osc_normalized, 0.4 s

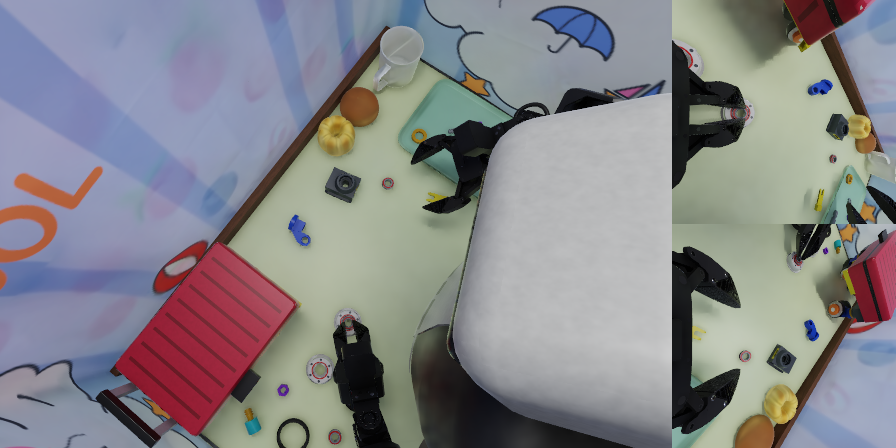R 204 -207 98, 44 48 -76, 73 -68 0, 92. L 153 104 39, 45 -46 -77, -71 -70 0, 14. Camera 200 85 871, 12 -17 -98, -82 -58 0

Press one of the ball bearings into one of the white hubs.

[0.000, 0.000, 0.000, 0.000, 0.000, 0.000, -1.00, 0.003, 0.005, -0.030, 0.000, 0.000, 0.000, 0.71]
